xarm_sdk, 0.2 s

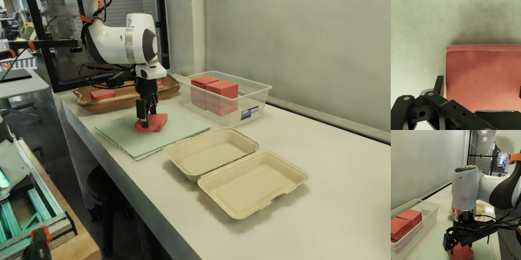R 447 52 28, -4 0 -100, 77 64 -3, 88. Camera 25 -689 409, 58 68 -45, 75 -66 -5
arm.set_servo_cartesian([447.2, 51.7, 27.7, -178.4, -1.4, 129.6])
arm.set_gripper_position(850)

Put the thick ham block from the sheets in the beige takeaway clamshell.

arm.set_servo_cartesian([451.8, 53.8, 25.3, -179.7, 0.0, 129.6])
arm.set_gripper_position(811)
